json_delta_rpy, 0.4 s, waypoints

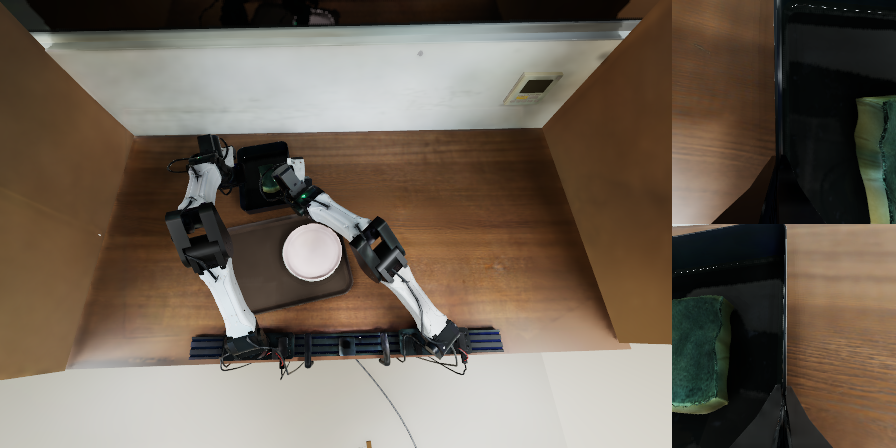R 516 164 52, 70 21 -68, 16 -98 -14, 2. L 531 350 48, 38 -6 -92, 19 -97 14, 3. Camera 21 32 913, 36 -1 -93, -3 -100 0

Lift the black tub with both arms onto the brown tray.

{"right": {"position": {"x": -40.3, "y": 7.0, "z": 54.0}, "rotation": {"roll": 1.0, "pitch": -3.5, "yaw": 0.7}, "grip": 0.00}, "left": {"position": {"x": -37.3, "y": 4.0, "z": 56.7}, "rotation": {"roll": 0.9, "pitch": -4.4, "yaw": -0.3}, "grip": 0.00}}
